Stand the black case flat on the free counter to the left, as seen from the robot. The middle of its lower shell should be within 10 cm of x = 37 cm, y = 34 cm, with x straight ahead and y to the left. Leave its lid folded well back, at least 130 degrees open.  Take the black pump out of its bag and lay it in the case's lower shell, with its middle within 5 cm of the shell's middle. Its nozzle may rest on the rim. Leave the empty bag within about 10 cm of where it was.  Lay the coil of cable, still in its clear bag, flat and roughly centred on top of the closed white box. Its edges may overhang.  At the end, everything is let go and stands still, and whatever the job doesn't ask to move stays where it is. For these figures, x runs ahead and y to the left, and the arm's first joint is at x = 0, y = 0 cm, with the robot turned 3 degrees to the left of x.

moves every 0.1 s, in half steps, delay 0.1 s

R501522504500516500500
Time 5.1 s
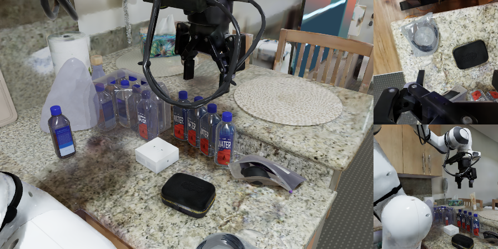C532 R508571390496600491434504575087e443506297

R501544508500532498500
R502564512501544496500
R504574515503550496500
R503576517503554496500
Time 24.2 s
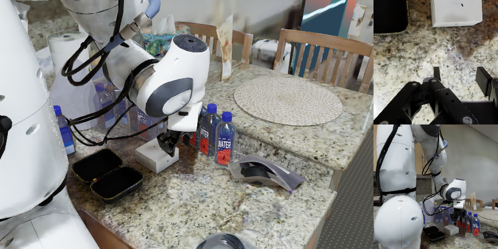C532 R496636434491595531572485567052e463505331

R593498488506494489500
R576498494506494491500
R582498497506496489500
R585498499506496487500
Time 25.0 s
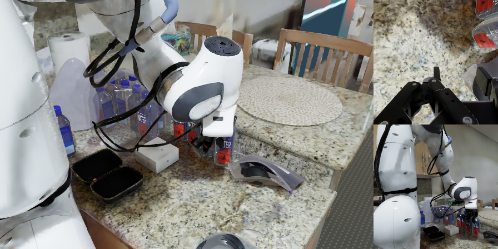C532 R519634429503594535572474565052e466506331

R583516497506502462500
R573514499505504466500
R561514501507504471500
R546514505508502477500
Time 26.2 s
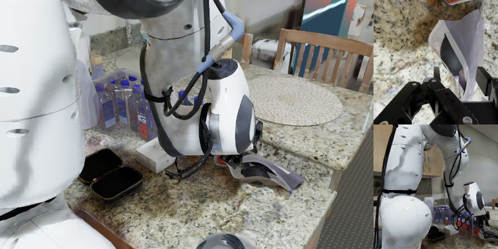C532 R540640428529589536567454559052e478509337

R518528529503492496500
R514526528505492497500
R510522526505492497500
R506520523503490496500
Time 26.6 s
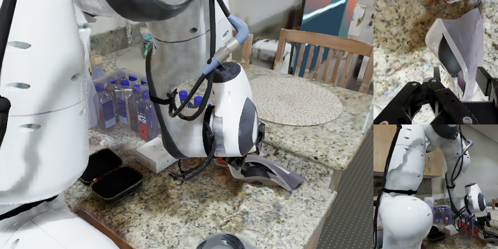C532 R542642429529588536567454558052e479511339

R504516523503490496500
R502512523503490496500
R501512520503490496500
R501512520503490496500
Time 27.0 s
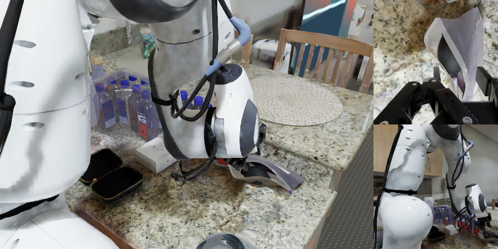C532 R543642429529588537566453559052e480511340

R501514516503492496500
R502510512
R501506506
hold
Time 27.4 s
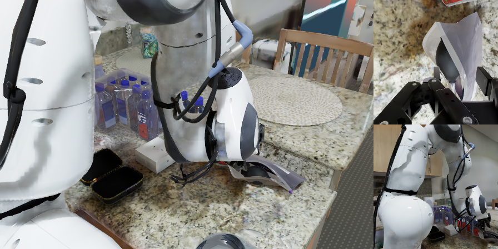C532 R543644432529587539563452561052e481512343

hold
R500496498
R498496498
R498496498
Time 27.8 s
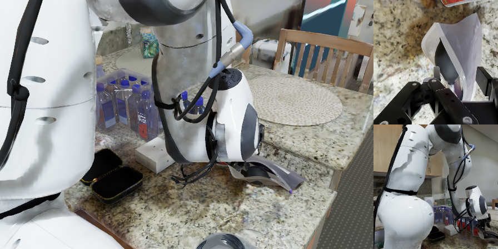C532 R543644432529587539563452561052e481513343

R498496498
R498496498
R498496498
R498496498
R498496498
R498498498
R499498496
R497500495
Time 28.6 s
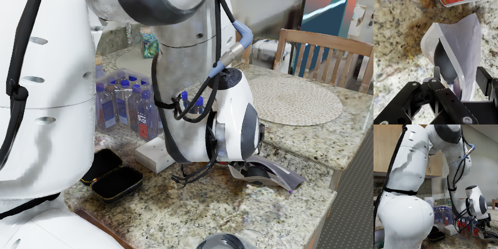C532 R543643432530587539563451561052e481513343

R497500495
R497502495
R497502495
R499516506503516505500
R501530518507530507500
R505546531511538508500
R505560545513538508500
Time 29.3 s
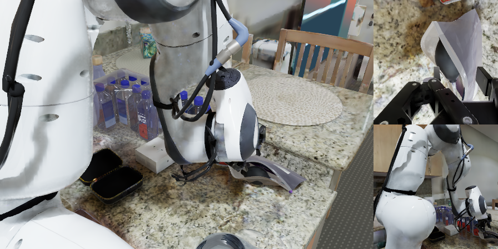C532 R543644432531587538568452555052e480513345

R518572550512528504500
R533578550508518501500
R538562540504510499500
R539556537504508499500
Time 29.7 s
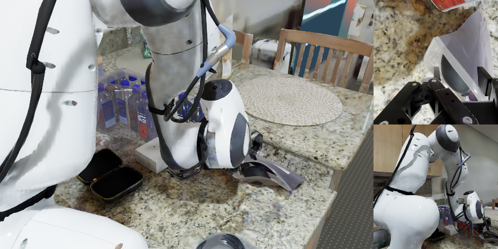C532 R543654436532587537576453544052e479519356

R537550536504506499500
R530538531504506499500
R527538533509508497500
R525536532512508498500
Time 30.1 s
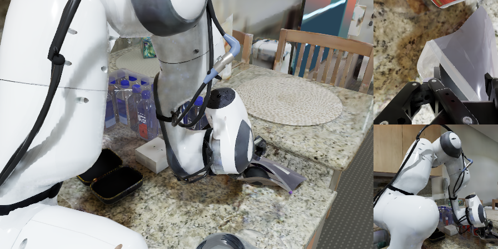C532 R546658438534587537576452543052e481523361

R523536532513508496500
R520532525511508498500
R519530523509508497500
R519532523507508497500
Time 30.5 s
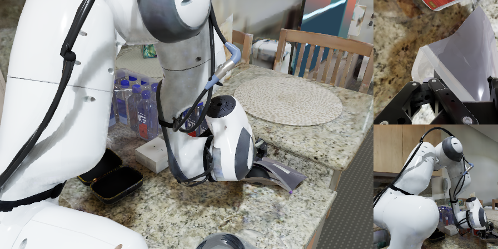C532 R548660441535584541577449539052e482526365

R519536521507508497500
R517540521509508497500
R517542519507508497500
R514540516505506497500
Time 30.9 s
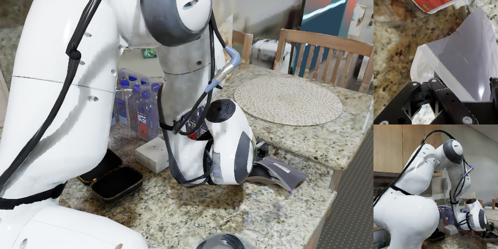C532 R549661442537582544577447535051e482528367

R512538516502506498500
R512536514
R510536514
R510536514
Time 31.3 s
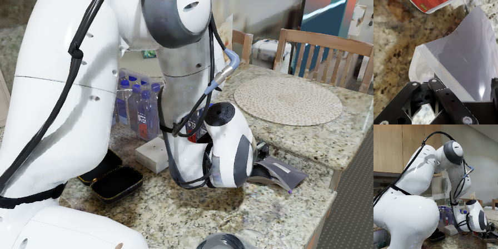C532 R550661442537582544577446534051e482529368

R510536514
R510534514
R508534513
R508534513500504498460
R508534513500504498460
R508534513498504498460
R506534511498504498460
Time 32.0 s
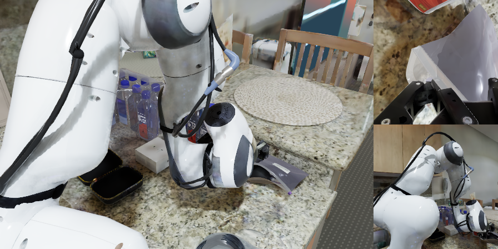C532 R550662443538581544577446534045e482530368

R506534511498504500460
R507534509498502500460
R507532509
R507532509
R507532509
R507532509
R495506495
R484480483
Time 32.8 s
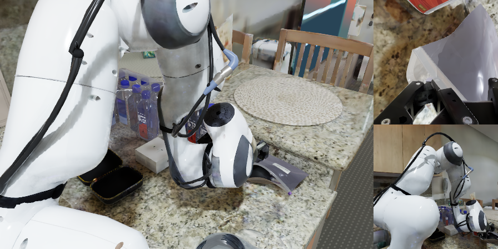C532 R550662443538581544577446534045e481529368

R473452467
R462428456
R458412449
R454404442
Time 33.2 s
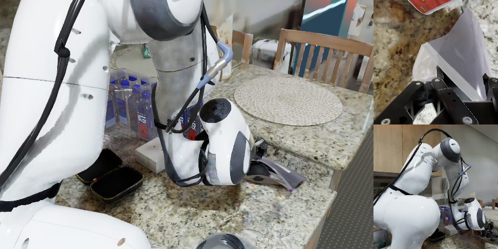C532 R547654439539581545577445533045e478524363

R463430454
R473458467
R483484479
R496498485
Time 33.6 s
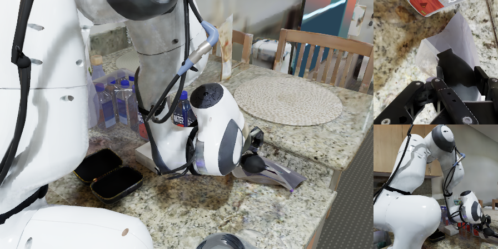C532 R542645435538581545577445533045e473517355

R502502490
R503502494
hold
hold
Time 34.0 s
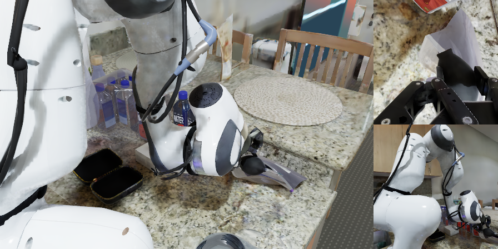C532 R542646433538581543577446533045e473516354

R502496500
R504496501
R504496501
hold
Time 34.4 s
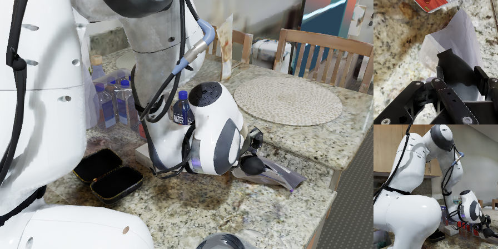C532 R542645433538582543577446533045e472516354

hold
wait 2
R472502500490488500490
R441502499479476503490
R415498499471468504490
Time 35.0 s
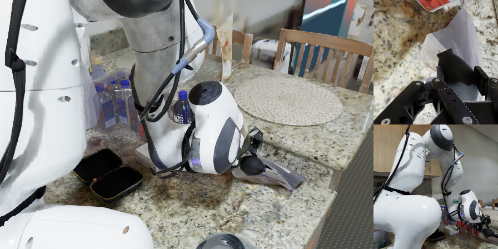C532 R541646433537583542576447537045e472515353

R401492498469462505490
R396490494467458507490
R398490490467458507490
R401490488471458504490
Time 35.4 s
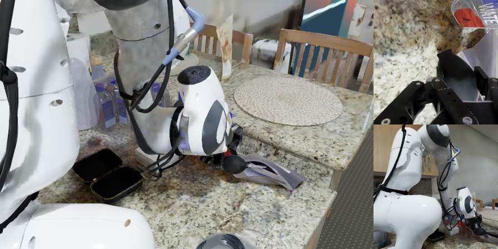C532 R525646434526591531568460561045e468511346

R405492489475458502490
R423494490482466501490
R421498489486466502490
R417500489488464502490
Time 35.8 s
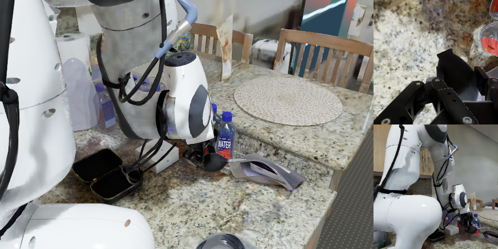C532 R511645433519595525555469577045e467508340

R417500489488466502490
R412500490488466502490
R408498492488466502490
R414498492489468502490
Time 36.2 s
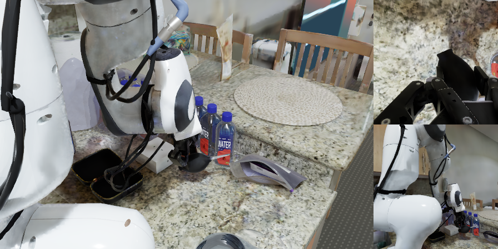C532 R500645432515596522542474587045e465507337

R410498494489466504490
R408498494489466504490
R414500492489468504490
R412500492489468504490
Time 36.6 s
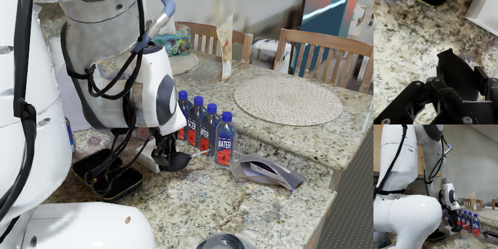C532 R484645432509598517524481595045e463506335

R410500494488466502490
R418500495488468502490
R415500497488466502490
R415498501488466502490
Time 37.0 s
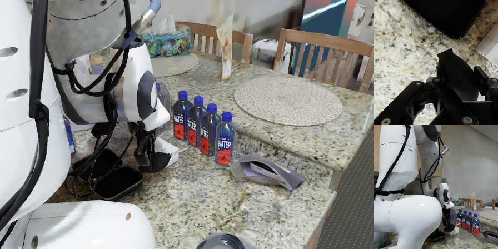C532 R471645430505599512507488599045e461506334

R420498504489468502490
R418498507489468502490
R424500506489470502490
R430502507489474502490
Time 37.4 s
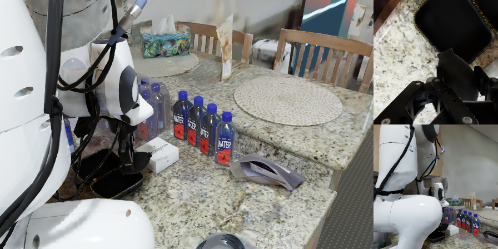C532 R458644429502600507489493599045e459506333

R444504509491478503490
R458514512492484501490
R470522511494488501490
R476528512494490501490
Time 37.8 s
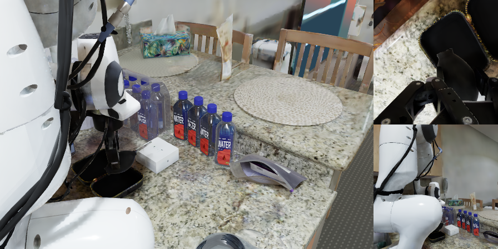C532 R450643428500600504479497598045e457506334

R480532513496492499490
R483530516496494499490
R483528516496494499490
R483528518
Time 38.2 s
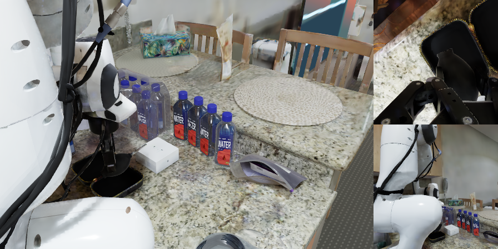C532 R447646428500600502474499597045e456507336

R483528516496496499490
R485524516
R489520517
R494516515
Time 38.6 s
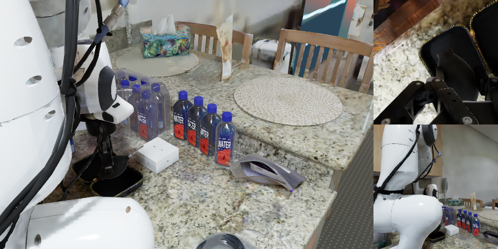C532 R445647428500600500472500596045e455507338

R496514515
R498514514
R498512512
R498510510
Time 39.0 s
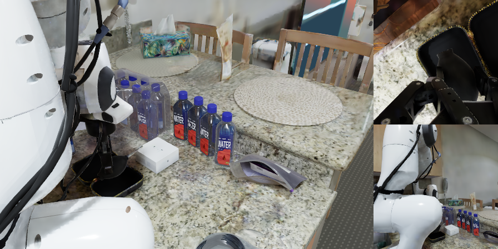C532 R445648429500600500472500596045e455508340

R499506506
hold
hold
R502496498
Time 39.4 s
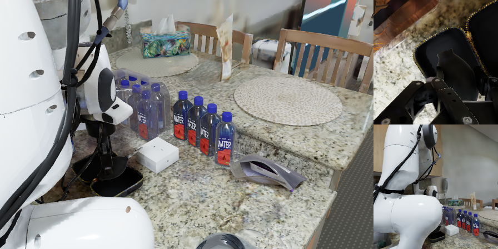C532 R445650430501600499472501596045e455508341

R502496498
R502496498
R502496498
R502496498
R502496498
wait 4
R501500496
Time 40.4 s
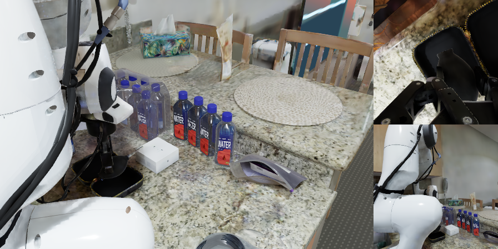C532 R445649431500600500473500596045e455508341

R501502496
R501502496
R501502496
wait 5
R500520500
R500540500
R498558502
R497572506
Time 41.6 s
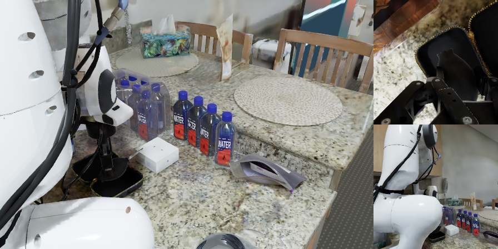C532 R445651429500600500472500596045e454509342

R496568510
R498558512
R498542512
R498528514
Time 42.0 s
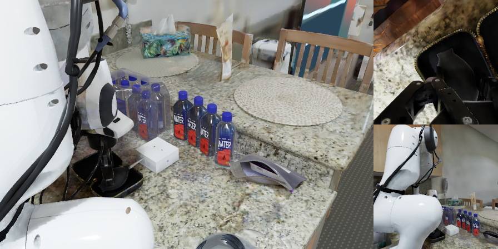C532 R445658428501600499473501596045e454511347

R498516514502502502518
R497510516502502502518
R499508516502500500518
R500506514502500500511
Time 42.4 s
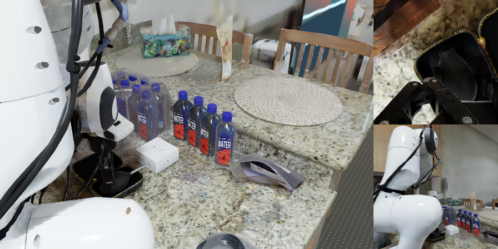C532 R445660428500600500474500596060e453511348

R500460512
R500412512
R524386492
R549374469
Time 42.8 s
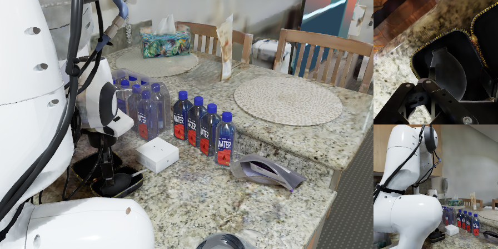C532 R445653430499600501474499597062e455509343

R573410447
R590450433
R593484424496496497500
R571500436496494497500
